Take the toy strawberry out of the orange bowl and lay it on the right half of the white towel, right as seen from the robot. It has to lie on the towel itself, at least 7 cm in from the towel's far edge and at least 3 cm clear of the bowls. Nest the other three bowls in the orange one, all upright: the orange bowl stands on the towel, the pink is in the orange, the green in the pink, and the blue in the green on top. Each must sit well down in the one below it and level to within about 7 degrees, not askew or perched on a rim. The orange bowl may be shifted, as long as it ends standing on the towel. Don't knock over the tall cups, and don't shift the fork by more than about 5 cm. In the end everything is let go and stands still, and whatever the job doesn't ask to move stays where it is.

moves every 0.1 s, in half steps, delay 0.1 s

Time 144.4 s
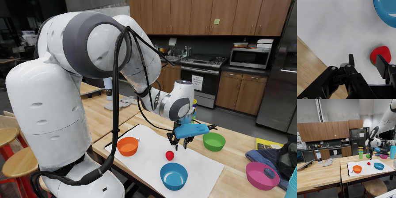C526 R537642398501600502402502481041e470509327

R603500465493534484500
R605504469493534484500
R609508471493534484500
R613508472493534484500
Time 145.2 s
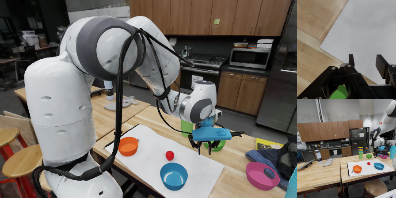C526 R563641388510599497401511512041e478511331

R615508471496534482500
R615510471496534482500
R613510472494534483500
R613510472494532483500
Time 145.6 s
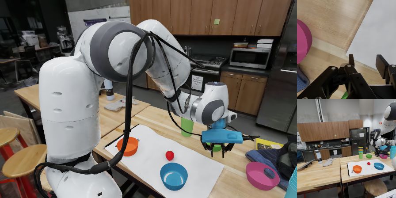C526 R576641384515599494406516529041e483514334

R609510474494530483500
R599510475493526484500
R588508478494522486500
R567508485494516489500
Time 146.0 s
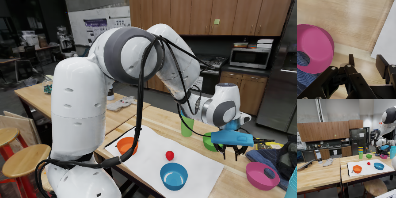C526 R588641380518598491411521541041e487517338

R558508488494510491500
R552506488494508491500
R548506486496506493500
R545506486496506493500
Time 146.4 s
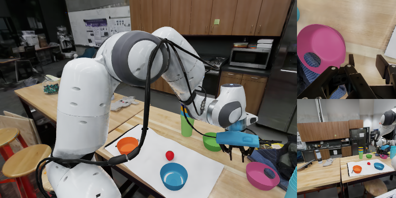C526 R594641379520597490414523545041e490519340

R542506486494506494500
R541506487496506496500
R538506487496504496500
R537506486496504496500
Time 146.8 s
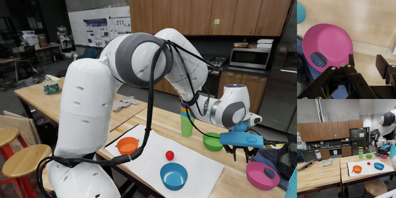C526 R598641378521597489415524546041e492520341

R528506489497504497500
R523506492
R518506493
R517506494
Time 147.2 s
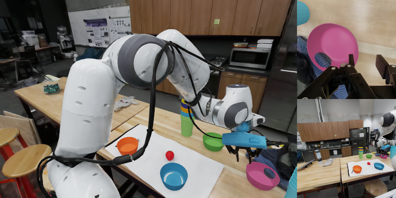C526 R600641377522597488415525547041e493520341

R516506496
R513506496
R508506497
R506504500
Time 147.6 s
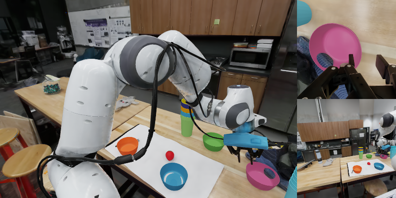C526 R602642376522597488416525547041e494521342

hold
hold
hold
R499496499
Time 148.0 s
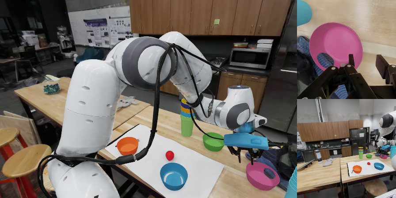C526 R603642376522597487416526548041e495522342

R497498497
R497498497
R497498497
R496498499
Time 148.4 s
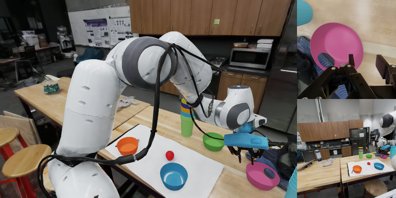C526 R603642376523597487416526548041e495522342

R497498500
R506510500
R516522501
R517536500
R517550503
R516556504
R516556507
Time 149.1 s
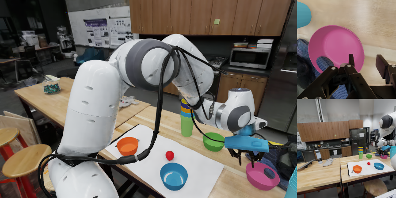C526 R603646375522597486416526548041e497523343

R516544510
R516532510
R514518511
R513510510
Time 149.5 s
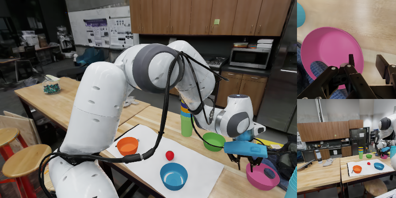C526 R603652375521597485415526547041e499526345

R513508510
R511508509
R510508510503500497460
R510508510503500497460
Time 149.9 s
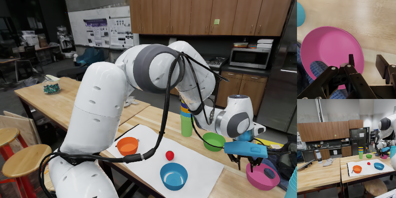C526 R604652375522597485416526547040e499526345

R508508509503502497461
R506508506504502499471
R504504504503502500480
R501502501500500500490
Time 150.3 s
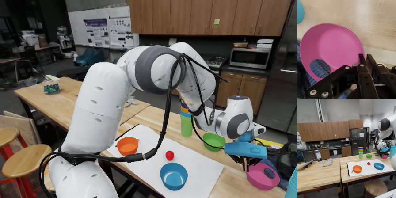C526 R605653376523596487416526548006e500527346

hold
hold
R489468500
R480436503
R473414504
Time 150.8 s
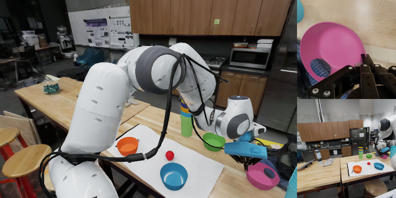C526 R605653377523596487416527548002e500526346

R465398501
R467418496
R472444489
R475470483
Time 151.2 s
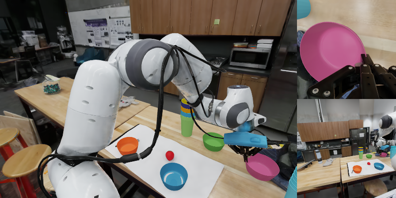C526 R604642380523597488416526548002e496523344

R477486480
R477492480
R479490482
R482488484
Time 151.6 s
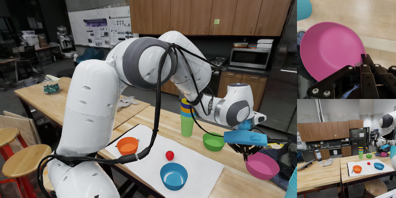C526 R603641379523597488416526548002e494522343

R486486491
R490490496
R496496499
hold
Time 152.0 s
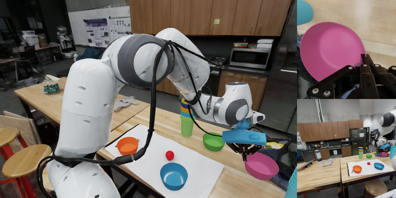C526 R601639377523596486416526547002e493520341

R503504500
R504504501
R504502501
R504502501
R504502501
R504502501
R504502501
R504502501
R491486506
R477468511
R449466520
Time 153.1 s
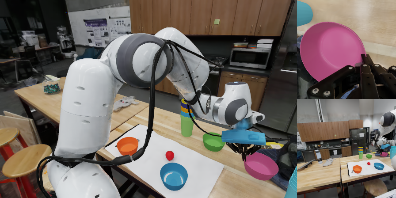C526 R600639377523596486416527547002e492519341

R422466524
R404474525
R392482522
R390486519
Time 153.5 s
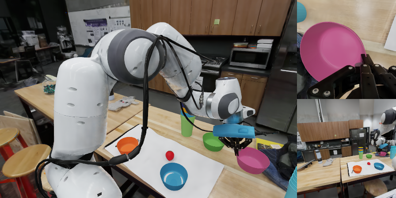C526 R592635382524596486416528547002e487517339

R391490518
R390490519
R388490521
R391490521
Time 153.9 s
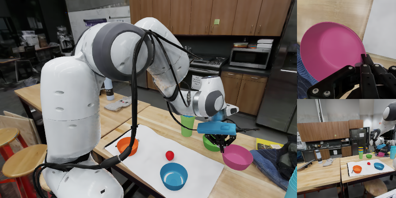C526 R578635386524596485416528547002e481513335

R391490521
R392490519
R394490518
R394490518
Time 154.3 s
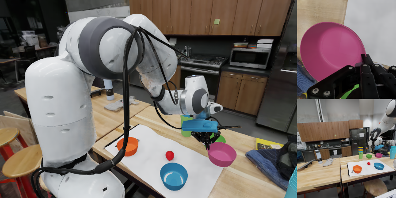C526 R564635391523596486416527547002e476511331

R395490519
R395490519
R397490518
R397490518
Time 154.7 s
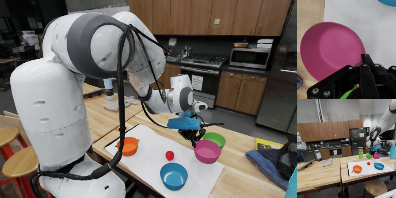C526 R549635396523596486416527547002e471509328

R400490518
R400490518
R400490518
R402490518
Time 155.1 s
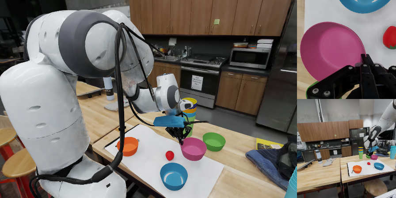C526 R535636400523596486416527547002e467508325

R402490518
R402490518
R402492518
R400492518
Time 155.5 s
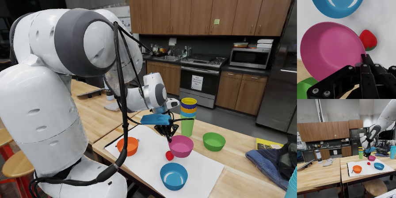C526 R521635405524596486416528547002e464508323

R397492518
R397494518
R395494519503502506498
R395494519503502506497
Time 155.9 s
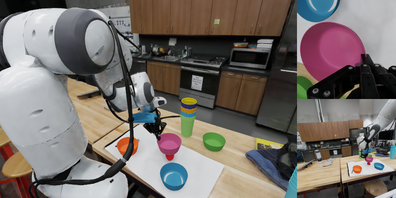C526 R508635409525596487416529546002e461507323

R397494518500504506497
R397494518500504506498
R397494521
R399492524
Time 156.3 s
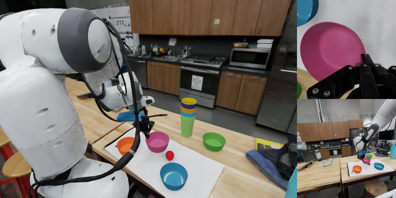C526 R493636413525596487416528547002e459507323

R399492526
R398494528
R399496529497502506498
R399500532497502506498
